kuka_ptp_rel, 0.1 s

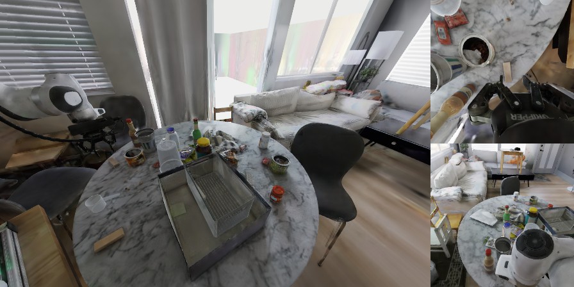R joints 16 13 18 -133 -17 142 -33, 419 272 78, -1 -13 -99, -99 17 -1, 53. Camera 294 -463 504, 68 46 -58, 57 -82 1

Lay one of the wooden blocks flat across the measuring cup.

PTP_REL {A1 -0.06, A2 0.47, A3 -0.01, A4 0.12, A5 -0.34, A6 0.19, A7 -0.85}
GRIP(53.0)
